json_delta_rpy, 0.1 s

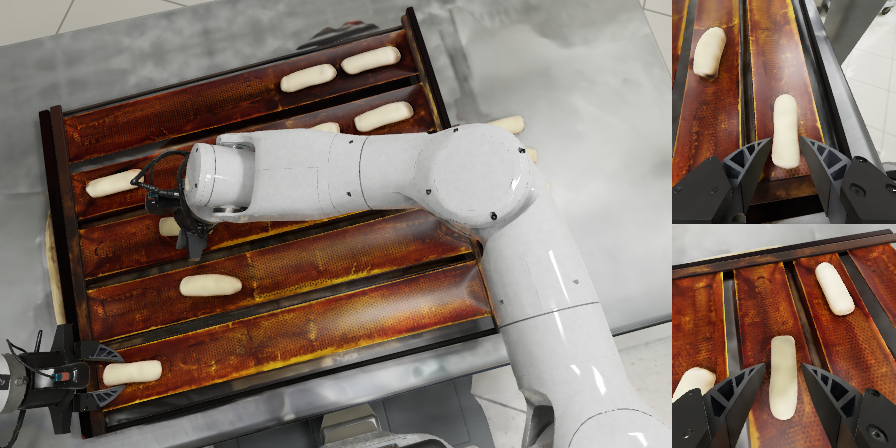R 427 178 53, 10 46 -88, 98 -22 0, 45. L 218 329 50, -7 -50 -86, -99 14 0, 45. Camera 153 -6 940, 24 -6 -97, -24 -97 0

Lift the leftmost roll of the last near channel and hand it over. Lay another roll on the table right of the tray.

{"right": {"position": {"x": -0.3, "y": 0.7, "z": -1.0}, "rotation": {"roll": 0.0, "pitch": -0.2, "yaw": -0.1}, "grip": 0.43}, "left": {"position": {"x": -0.3, "y": -0.2, "z": -0.7}, "rotation": {"roll": 0.2, "pitch": 0.0, "yaw": -0.1}, "grip": 0.44}}
